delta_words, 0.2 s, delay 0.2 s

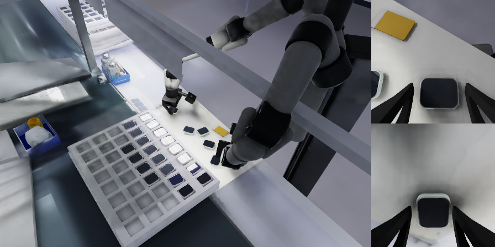R -63 844 930, -1 100 1, -29 1 -96, 49. L 188 837 672, 24 70 67, 94 0 -33, 62. Camera 846, 0 71 70, 100 0 0

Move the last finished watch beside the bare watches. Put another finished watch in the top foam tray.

R near 1 open 2 L down 6 away 1 tipaway 0 open 1
